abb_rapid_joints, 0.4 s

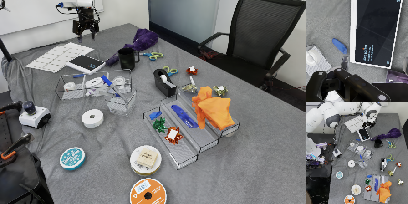R joints 10 50 16 -73 -11 106 98, 629 244 139, -26 -7 -96, 92 28 -27, 88. Camera 245 -732 572, 48 58 -66, 75 -66 -3
MoveAbsJ [9.5,49.7,16.2,-72.9,-11.3,105.6,98.1], vmax, fine, tool0;
g_MoveTo 87.8;

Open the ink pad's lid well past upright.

MoveAbsJ [13.7,60.9,15.5,-61.3,-11.1,102.7,101.2], vmax, fine, tool0;
g_MoveTo 88.0;
